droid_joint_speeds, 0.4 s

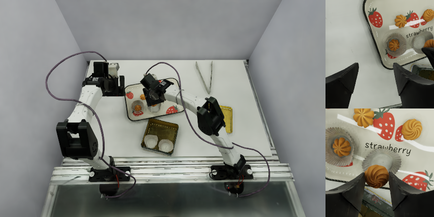R joints 48 135 120 -46 11 25, 378 91 77, 45 22 -86, 35 -93 -5, 42. L joints -1 89 76 -42 8 -1, 378 274 170, 56 -16 -82, -9 -99 14, 62. Camera -169 45 952, 50 -1 -86, -1 -100 0

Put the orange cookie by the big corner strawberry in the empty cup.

[0.00, 0.00, -0.01, 0.01, 0.00, 0.00, 0.66, 0.00, 0.00, 0.00, 0.00, 0.00, 0.00, 0.25]
